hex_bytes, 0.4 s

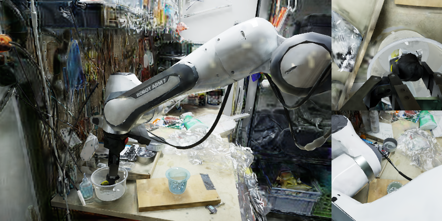R -170 450 637, -14 99 -5, 23 -1 -97, 37. Camera 506, 1 32 95, 100 -2 0

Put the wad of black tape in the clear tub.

80080787C8107F47F9FF0
